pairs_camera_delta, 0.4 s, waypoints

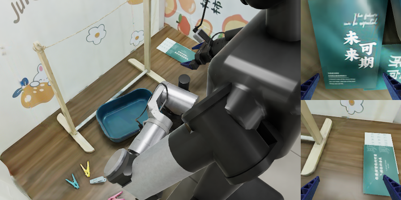R 162 -192 1105, -67 -4 74, 53 -72 45, 103. L 88 137 994, 0 52 86, -13 -85 51, 103. Camera 929, 0 -54 -84

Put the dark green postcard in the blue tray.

L: position x=+0 y=+6 z=+7 rotation rx=-0.1 ry=+0.0 rz=-0.1 grip=+1
